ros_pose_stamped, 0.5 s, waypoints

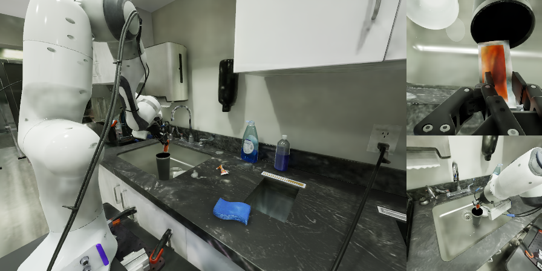R 537 265 90, 56 -4 -83, 5 100 -2, 30. Camera -101 -460 400, 79 54 -27, 56 -83 -1
pose: {position: {x: 0.5367, y: 0.2648, z: 0.0896}, orientation: {x: 0.019, y: 0.956, z: -0.018, w: 0.292}}
gripper: {position: 0.0297}

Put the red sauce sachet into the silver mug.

pose: {position: {x: 0.5281, y: 0.2660, z: 0.0307}, orientation: {x: 0.032, y: 0.955, z: -0.011, w: 0.293}}
gripper: {position: 0.0000}
